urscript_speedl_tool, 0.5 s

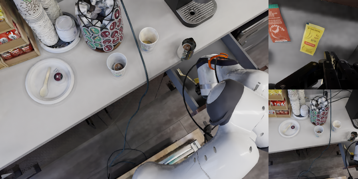R 338 1198 349, -23 94 24, -74 -1 -67, 8. Camera 1086, 0 96 26, 100 0 0

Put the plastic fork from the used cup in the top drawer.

speedl(in_tool([-0.001, 0.000, 0.000, 0.00, 0.00, 0.00]), a=5)
rq_move(201)
